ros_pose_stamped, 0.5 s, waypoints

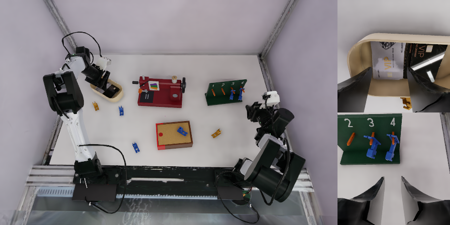R 305 -391 116, 96 13 -25, 14 -99 0, 24. L 481 383 35, 31 -18 -93, -50 -87 0, 59. Camera -147 -22 874, 48 2 -88, 2 -100 -1
right_pose: {position: {x: 0.3049, y: -0.3915, z: 0.1157}, orientation: {x: -0.790, y: -0.054, z: -0.609, w: 0.041}}
right_gripper: {position: 0.0239}
left_pose: {position: {x: 0.4805, y: 0.3832, z: 0.0353}, orientation: {x: 0.950, y: -0.251, z: 0.179, w: 0.050}}
left_gripper: {position: 0.0590}

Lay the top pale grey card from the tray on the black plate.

right_pose: {position: {x: 0.3049, y: -0.3913, z: 0.1158}, orientation: {x: -0.790, y: -0.054, z: -0.609, w: 0.042}}
right_gripper: {position: 0.0235}
left_pose: {position: {x: 0.4793, y: 0.3810, z: 0.0291}, orientation: {x: 0.951, y: -0.247, z: 0.180, w: 0.049}}
left_gripper: {position: 0.0594}
